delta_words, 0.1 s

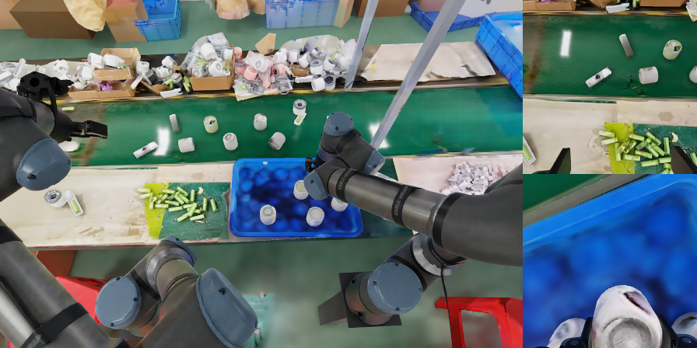R 205 898 514, 0 100 0, 94 0 -35, 57. L -456 549 447, -3 88 48, 100 0 6, 88. Camera 975, -2 86 51, 100 2 0

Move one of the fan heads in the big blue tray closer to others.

R left 1 down 10 away 1 tipaway 0 close 18
